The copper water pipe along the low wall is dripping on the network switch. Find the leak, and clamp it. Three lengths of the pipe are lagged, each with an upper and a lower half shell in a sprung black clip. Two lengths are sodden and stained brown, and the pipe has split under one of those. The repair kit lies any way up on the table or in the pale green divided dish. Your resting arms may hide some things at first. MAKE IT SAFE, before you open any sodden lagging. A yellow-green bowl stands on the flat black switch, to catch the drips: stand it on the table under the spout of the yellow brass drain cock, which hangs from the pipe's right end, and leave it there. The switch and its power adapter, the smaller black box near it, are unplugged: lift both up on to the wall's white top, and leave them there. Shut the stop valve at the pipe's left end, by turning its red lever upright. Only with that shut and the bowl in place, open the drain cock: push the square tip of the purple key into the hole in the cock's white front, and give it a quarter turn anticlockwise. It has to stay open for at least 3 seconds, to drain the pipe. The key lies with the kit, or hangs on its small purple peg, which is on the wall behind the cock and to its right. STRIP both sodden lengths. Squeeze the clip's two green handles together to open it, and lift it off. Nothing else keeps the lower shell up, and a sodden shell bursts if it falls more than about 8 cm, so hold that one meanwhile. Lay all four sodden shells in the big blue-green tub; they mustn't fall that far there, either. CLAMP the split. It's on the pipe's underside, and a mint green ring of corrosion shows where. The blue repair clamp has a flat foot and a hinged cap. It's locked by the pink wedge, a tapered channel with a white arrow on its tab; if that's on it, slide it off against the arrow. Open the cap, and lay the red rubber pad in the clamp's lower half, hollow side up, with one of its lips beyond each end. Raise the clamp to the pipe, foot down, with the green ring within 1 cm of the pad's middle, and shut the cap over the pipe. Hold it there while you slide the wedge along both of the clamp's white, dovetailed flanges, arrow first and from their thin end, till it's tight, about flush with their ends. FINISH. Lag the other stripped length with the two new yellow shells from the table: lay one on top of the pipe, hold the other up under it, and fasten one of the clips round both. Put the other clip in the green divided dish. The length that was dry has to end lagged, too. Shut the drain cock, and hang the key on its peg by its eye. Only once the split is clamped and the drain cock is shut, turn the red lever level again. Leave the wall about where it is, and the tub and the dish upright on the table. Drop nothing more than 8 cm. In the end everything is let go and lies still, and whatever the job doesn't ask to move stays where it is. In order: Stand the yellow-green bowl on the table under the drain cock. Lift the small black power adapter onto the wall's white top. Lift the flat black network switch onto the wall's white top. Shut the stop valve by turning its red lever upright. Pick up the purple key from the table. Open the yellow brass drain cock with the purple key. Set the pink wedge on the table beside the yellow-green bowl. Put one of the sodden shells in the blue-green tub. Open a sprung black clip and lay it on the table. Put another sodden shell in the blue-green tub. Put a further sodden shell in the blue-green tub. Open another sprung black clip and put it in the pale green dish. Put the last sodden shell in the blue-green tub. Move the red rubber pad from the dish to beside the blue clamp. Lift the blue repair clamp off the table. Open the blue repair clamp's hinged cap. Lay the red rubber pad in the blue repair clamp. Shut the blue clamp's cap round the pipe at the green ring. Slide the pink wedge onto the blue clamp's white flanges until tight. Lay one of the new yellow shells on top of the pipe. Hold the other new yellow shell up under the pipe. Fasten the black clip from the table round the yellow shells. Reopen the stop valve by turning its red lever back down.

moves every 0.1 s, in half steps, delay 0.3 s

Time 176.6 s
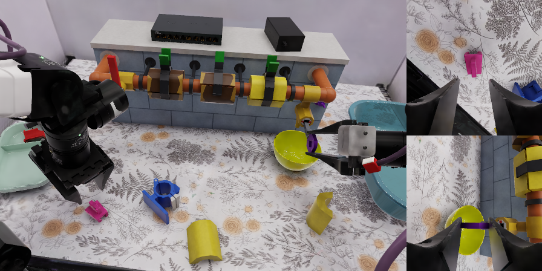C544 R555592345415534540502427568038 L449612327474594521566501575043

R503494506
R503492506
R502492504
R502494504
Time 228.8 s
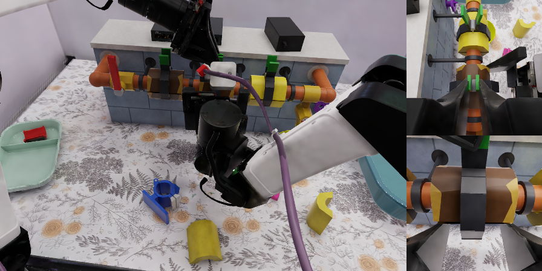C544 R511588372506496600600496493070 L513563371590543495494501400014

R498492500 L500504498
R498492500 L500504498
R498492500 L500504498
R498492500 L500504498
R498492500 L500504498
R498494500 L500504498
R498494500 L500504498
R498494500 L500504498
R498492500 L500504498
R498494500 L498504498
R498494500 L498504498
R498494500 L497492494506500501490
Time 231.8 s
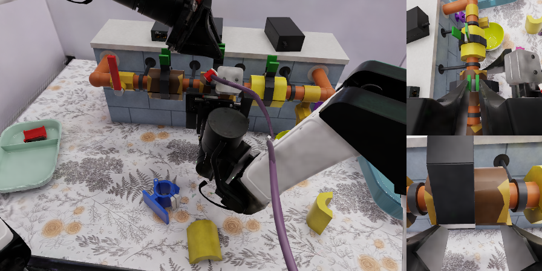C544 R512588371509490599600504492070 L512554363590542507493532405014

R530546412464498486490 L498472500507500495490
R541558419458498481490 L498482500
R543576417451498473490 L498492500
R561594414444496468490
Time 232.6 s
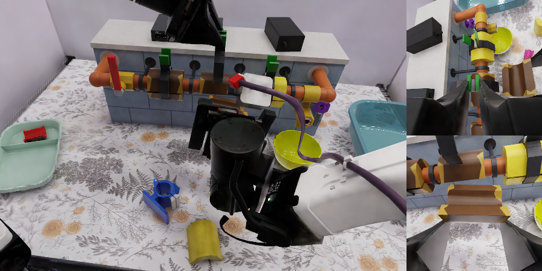C544 R514582350505502600599515495070 L512549364592538510494539408014

R730606413429510464490 L472522382441436511490
R738610418430514466490 L473544384427420514490
R729614423430514466490 L470568399419410515490
R704612436432512468490 L478606430414400520490
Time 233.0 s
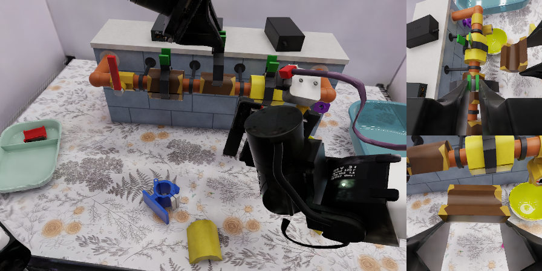C544 R532581342505520598598517492070 L511546356590539517503533406013

R679612447430506470490 L480636450410396522490
R662598473437504473490 L485644459414392524490
R647578497446502482490 L485644461418392522490
R628570526451502492490 L494628462422394519490
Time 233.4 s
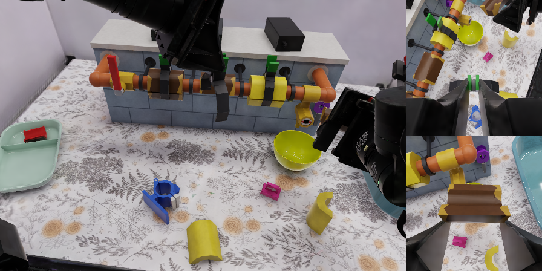C544 R564578339518529594595519476070 L510546338584546529529508405013

R617558551460502499490 L498616462423394515490
R610550578470504503490 L500612464425396515490
R609546590479508506490 L502606464427396512490
R606552599485514506490 L505606473425396513490
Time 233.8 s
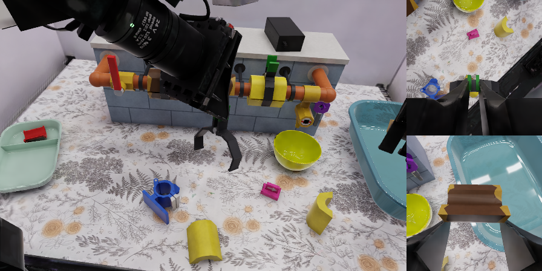C544 R600583339540543581588505453070 L512562328562568540569476432013

R601556605489520505490 L508608479423398515490
R586578615491520505490 L513608492423400515490
R574600620489520505490 L518606496423402515490
R555622606487520508490 L518604502421404515490
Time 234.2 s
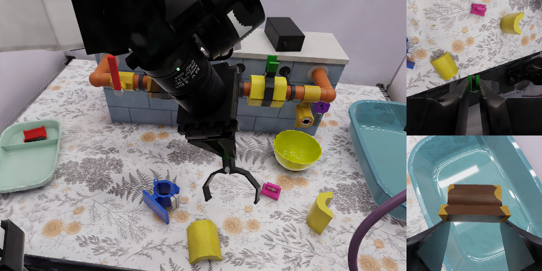C544 R621588353547551572583502444070 L514576322542584535591464480014

R541632592487520510490 L519602504421404517490
R519624560489516509490 L520600502421408517490
R502614536489512507490 L520598498423410517490
R489610511489508507490 L507600495436426517490
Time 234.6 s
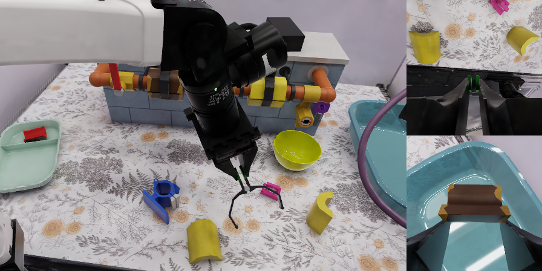C544 R634600373552553567579500438070 L520589323526595519590469532014

R480610500487506508490 L495602493448442518490
R475594493487504508490 L488596497464460516490
R472582485485504508490 L484596502474474517490
R467570480483504510490 L481596506482482516490
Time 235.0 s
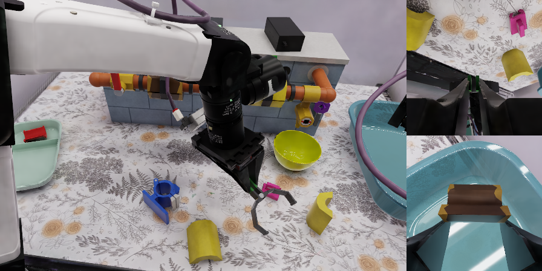C544 R639612380555553564576501434070 L525601325520598497571488569014

R465568476481502510490 L481596510486488516490
R463572472477502511490 L480594504489492513490
R462574470477502511490 L482588502489496513490
R466572470477502511490 L479572496489496513490
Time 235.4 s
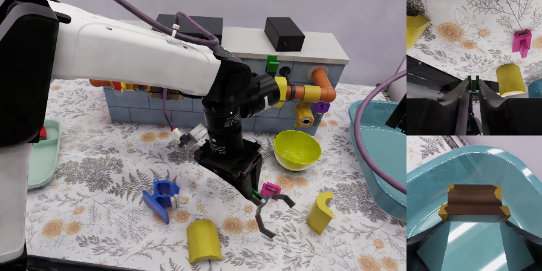C544 R641614382556551565575502434070 L526610326520598491562495578014

R476562469479502510490 L477556493489496513490
R491542473485502508490 L471544489490496515490
R498518482492502503490 L466542488490498515490
R501502492 L464542486488496517490
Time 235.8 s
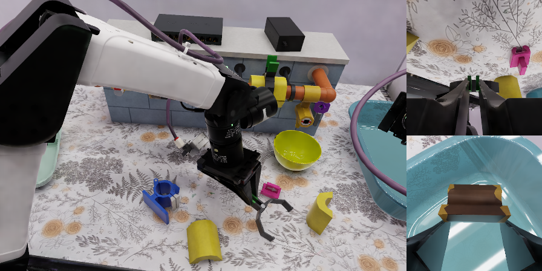C544 R637619381555555563575501434070 L528617328520598491562494579014

R504498498 L464542486488496517490
R504494502 L466538486490498515490
R502492502 L472526487491498513490
R502494504 L483512492495498509490
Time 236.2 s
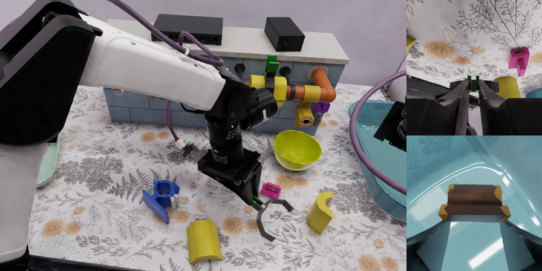C544 R635623378554560559574499433070 L528618329520598491561495579014

R500494504 L494500497
R500494504
R500494504
R502494504 L502498502
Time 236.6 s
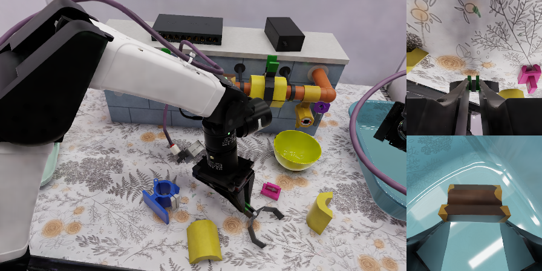C544 R635623378554560559574499433070 L525623327515598488561501579014

R502494504 L504498502
R500494504 L504498502
R500494504 L504498502
R500494504 L504498502
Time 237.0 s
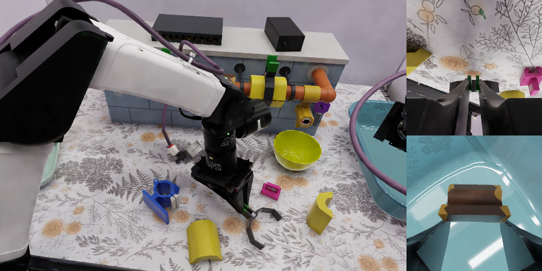C544 R635623378554560559574499433070 L524623327514598487561502580014

R500494504 L504498502
R500494504 L504496502
R500494502502500500516 L504498502502500498533
R502494502502500500516 L504498502502500498533
R500494502502500500516 L504498502500500498529
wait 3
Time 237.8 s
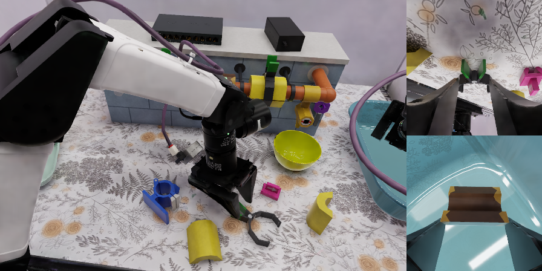C544 R636623378554559560574499433084 L524623327514598487560502580045

hold
hold
hold
hold
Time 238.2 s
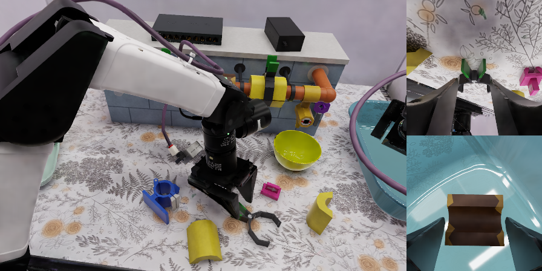C544 R636623379554559560574499433085 L524623327514598487560502580045

R500504498
R493468491
R486434483
R466414454494500503500 L498458502504502498500
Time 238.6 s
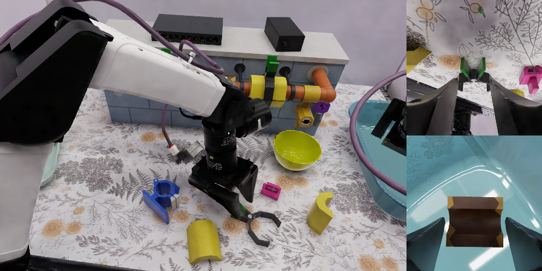C544 R636622379554558560574500433085 L524622327514598487560502580045

R452414429490500503500 L496416504507502493500
R429426411487496506500 L461408490513514494500
R410450400481494506500 L420412473518524498500
R383468393477482509500 L383410461530544497500
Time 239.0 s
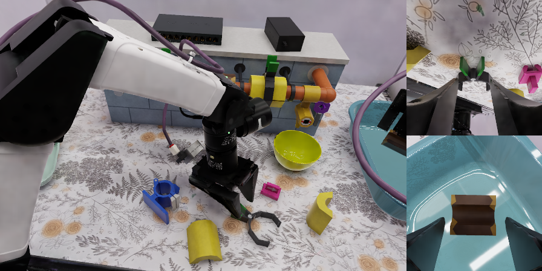C544 R634611376555557562575500433085 L525621327515598487560501580045

R361474391477472511500 L364414457540560495500
R350484388477464509500 L368408477549574490500
R348490391475460509500 L381402496557584487500
R353480398479460506500 L406386523564592483500
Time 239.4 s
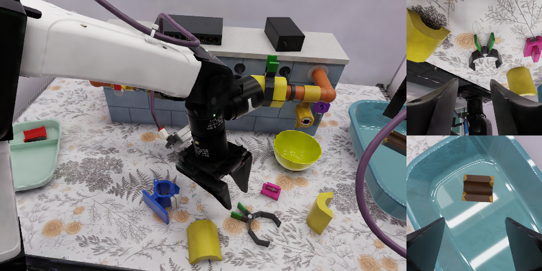C544 R621594365551556566579500439085 L517608323518598492569493572045

R358468406480460504500 L422380535568596482500
R360472403478462503500 L426386539569598484510
R364470405478464501500 L428384539569600484510
R364470423478470499500 L427388535571600484507
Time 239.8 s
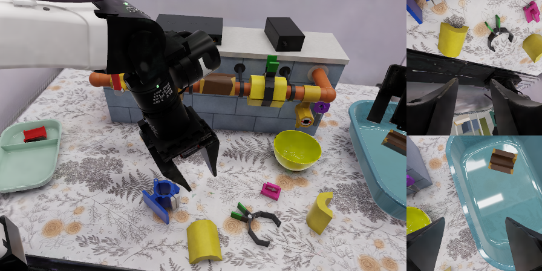C544 R597582351535556575591501458085 L501590323530595508587469539045

R366472439479478496500 L431390528569602484500
R364478469481488494500 L441396531572600482500
R363482496485496492500 L454400534574600481500
R359484520489502491500 L471410546582596476500
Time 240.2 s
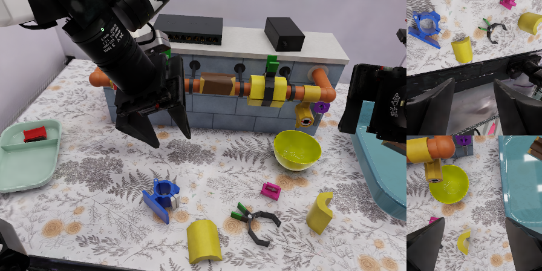C544 R571573339513558580599502483085 L490573330544587521590456491055

R357480533493506493500 L488412556589594472500
R367474548497506494500 L499420563591592465500
R376464557502508496500 L506416570594590461500
R399470568502508496500 L512416573592588459500
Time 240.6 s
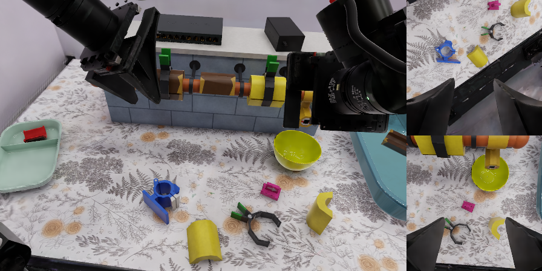C544 R545569338503564577600499497085 L482560338561575524573459446055

R413480570499506494500 L515424575586588462500
R429486579497506492507 L520440570571576470500
R436486590497506490507 L521454564556564477500
R446496591499506492506 L524472552539550485500
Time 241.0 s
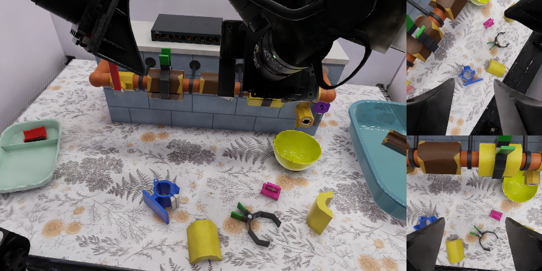C544 R523563347501563577600501497085 L479552349579557522542474413055

R461514585499506492500 L524482548525542493500
R489542560497506488500 L522496550516534500500
R499552544497504488500 L520508552509530507500
R503546526497502490500 L518520536505528511500
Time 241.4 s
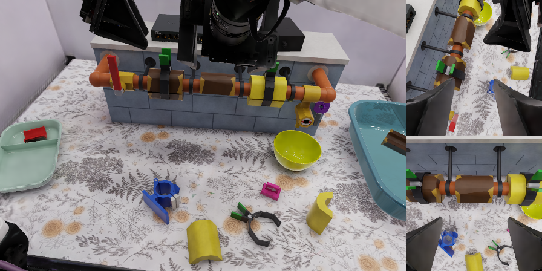C544 R511558359501562579600504496092 L480547361588546512518492402055

R500538520499500492500 L514526518502526516500
R500534514497500490500 L508540503500522518500
R499528512497500492500 L508546497498520520500
R501526510497500492500 L507538491498516516500
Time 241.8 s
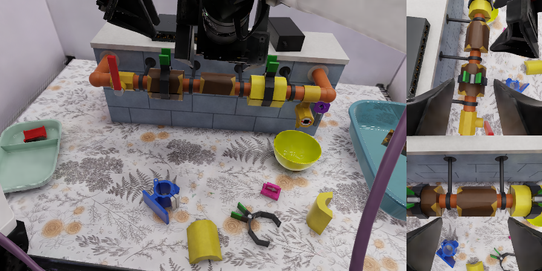C544 R510560365503561579600502494092 L483548373588548504505498400055

R501526510497502492500 L505522491499512510500
R501526508497502492500 L505510487501508506500
R501526506497502492500 L504500485502506502500
R503518506497502494500 L507496489504506502500
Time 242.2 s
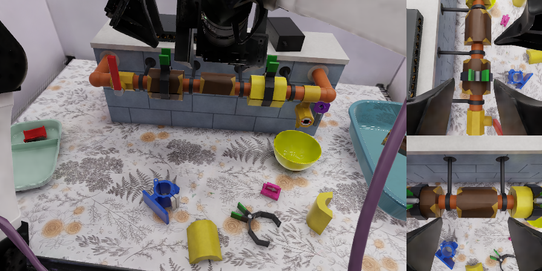C544 R510562366503561579600502494092 L484555376583556495497496400055

R504508502 L507496489504506500500
R504498502 L507496491
R504496500 L505494493
R502496500 L502494496
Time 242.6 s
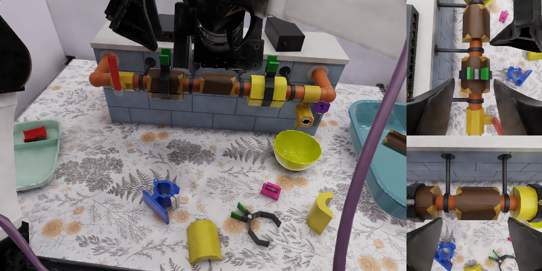C544 R509565367505563578600499494092 L484556375582557494495496400055

R502496500 L500494496
L500494498
L500494498
L500494498
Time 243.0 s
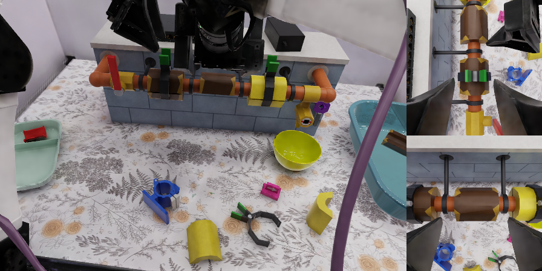C544 R510565367506562578600498494092 L484556374582557493493497400055

L500494498
L500496498
L500496498
L500496498
L500496498
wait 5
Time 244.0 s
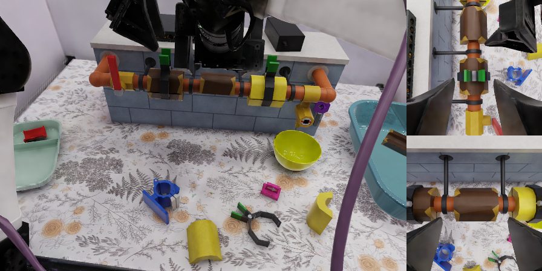C544 R510565367506562578600498494092 L484555374582557493493498400055

hold
hold
hold
R501508506496498500500
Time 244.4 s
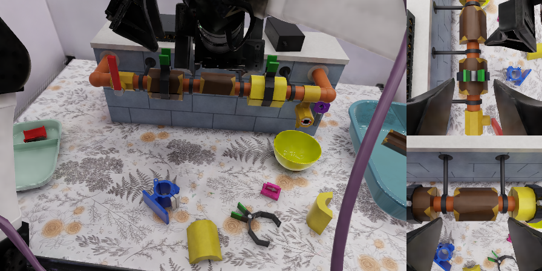C544 R510565367506562578600498494092 L484555374582557493493497400055

R501520512492498501500
R502530516492498501500
R498538514490496501500
R491544513492494501500
R485548510492492501500
R485552512494494501500
R485552512494494501500
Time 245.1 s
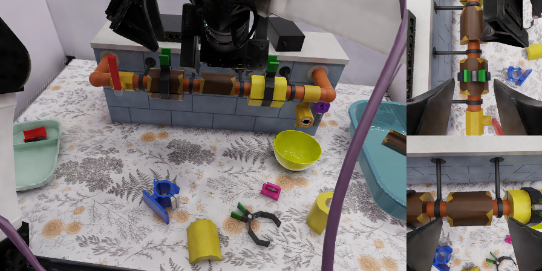C544 R513567369508564577600498492092 L484555374582557493493497400055

R485544510496494500500
R485538508496494500500
R486532504496494500500
R486530502496494500500
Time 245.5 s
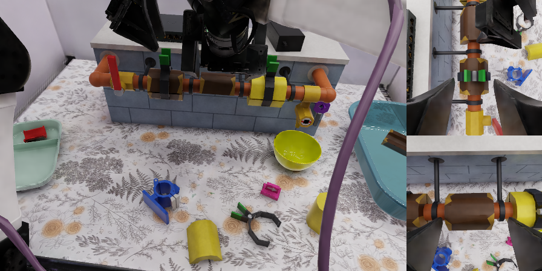C544 R513570371507565576600498492092 L484555374582557493493498400055

R488530501496494500500
R488530501496496500500
R490524499
R492512501
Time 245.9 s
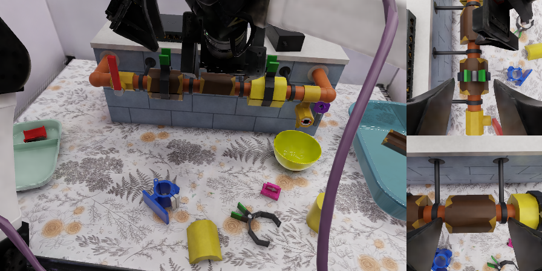C544 R512571371507564576600498493092 L484555374582557493493498400055

R494508501
R494508501
R494508501
R494508501
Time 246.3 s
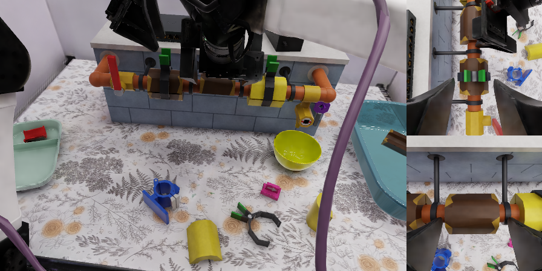C544 R512573371506565576600498494092 L484555374582557493493497400055

R494508501
R494508501
R494508501
R494508501
R494508501
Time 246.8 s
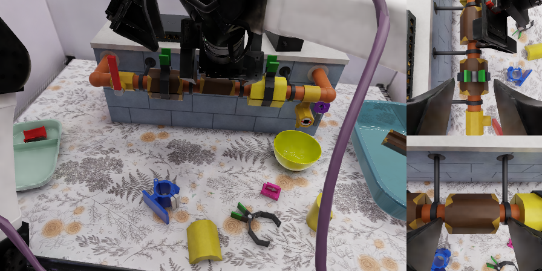C544 R512573371506565576600498494092 L484555374582557493493497400055

R494508501
R494508501498500502460
R496508500498500502460
R494508501498500502460
R498508500498500500460
R498506500498500500460
R498506500498500500460
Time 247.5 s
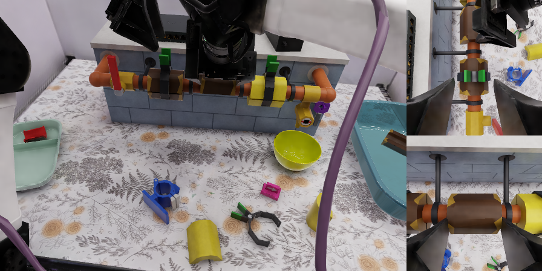C544 R511573371505565576600498495070 L484555374582557493493497400055

R498506500
R498506500
R498506500
R498506500
R498506500
R500504500
R500504500
R500504500
R500504500
R500504500
R500504500
R500504500
R500504500
R500474500
R500442500500500502490
R502416480504500504490
R507392455511500505490
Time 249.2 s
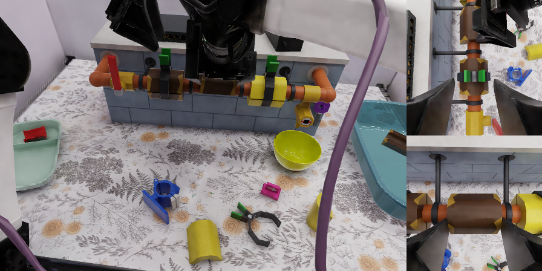C544 R511573371505565576600498495070 L484555374582557493493497400055

R516406412510502501490
R522420373508502497490
R541430352508502499490
R565444348506502499490
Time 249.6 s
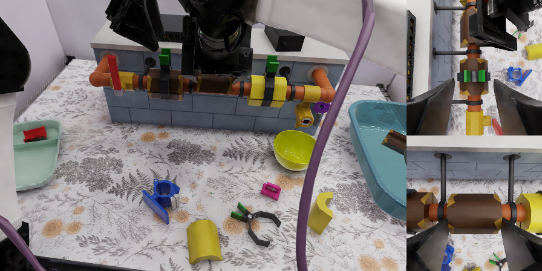C544 R509572371505568573600498495070 L484555374582557493493497400055

R624458389510508501490
R670466424514514502490
R695474443516518502490
R690472456521518504490
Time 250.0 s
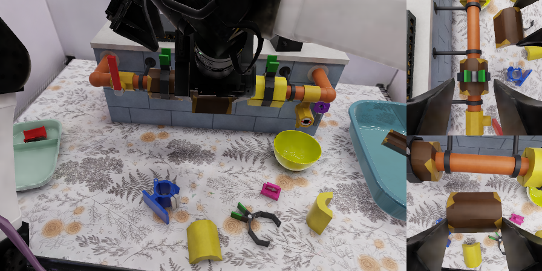C544 R507570352501569572600498500070 L484555374582557493493497400055

R676478470521516504490
R670494476518516500490
R672504486518516498490
R670508490518518496490
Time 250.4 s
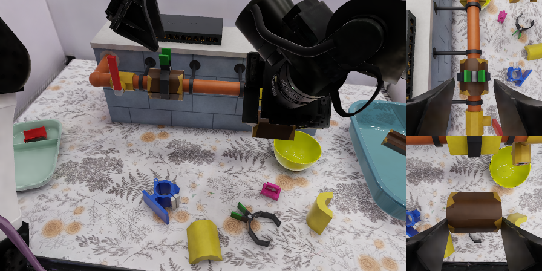C544 R537574340509569571599499489070 L484555374582557493493497400055

R669510497517522494490
R663508501517524492490
R665510513517536490490
R665512519515548486490
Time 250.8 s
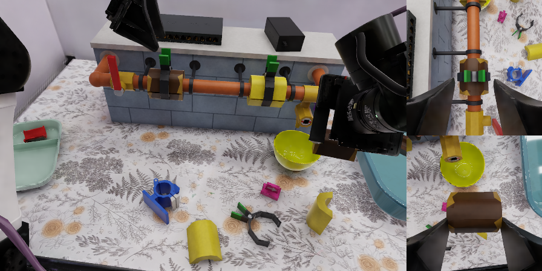C544 R565581336519568570597500474070 L484555374582557493493497400055

R664510529516560484490
R665506535518570482490
R675492550524578481490
R688476561528584479490
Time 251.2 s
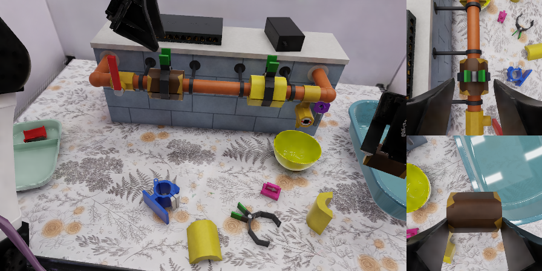C544 R592589336538568563586499450070 L484555374582557493493497400055

R675482572530574478490
R661480586531560476490
R629488604533536476490
R607500610532520478490
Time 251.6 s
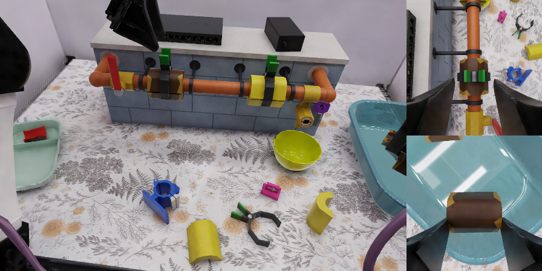C544 R616601340559569542562494422070 L484555374582557493493497400055

R574512582526510481490
R553516554520508482490
R535504540518504482490
R526504531516504482490
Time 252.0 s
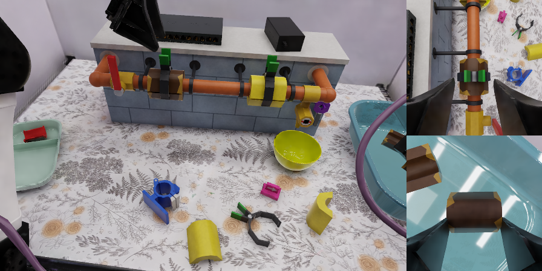C544 R632615350567567532547495412070 L484555374582557493493497400055

R523490522512504484490
R517484508507504487490
R510484501503502492490
R506484497499500494490
